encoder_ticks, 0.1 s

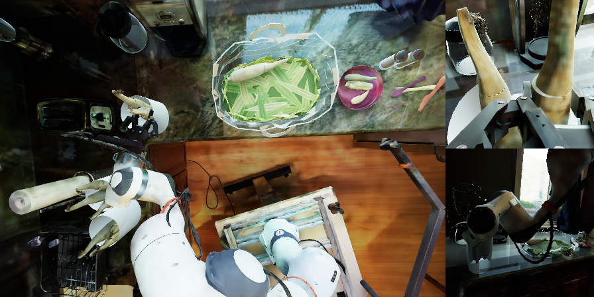R joints 44 38 -4 -95 -88 122 -45, 688 348 386, 84 -41 -35, -47 -88 -9, 41. Camera 490 51 1066, -4 9 -100, -31 -95 -7
2550,2480,1999,962,1042,3436,1534,41

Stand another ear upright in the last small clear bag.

2555,2484,1996,966,1043,3436,1536,1
